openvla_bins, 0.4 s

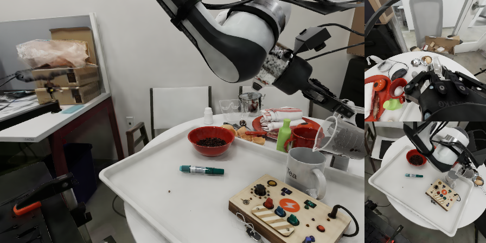R 356 -22 465, 83 56 -7, -33 39 -86, 27. Camera 403, -7 -92 -39

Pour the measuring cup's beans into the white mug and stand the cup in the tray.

115 128 134 115 143 95 0
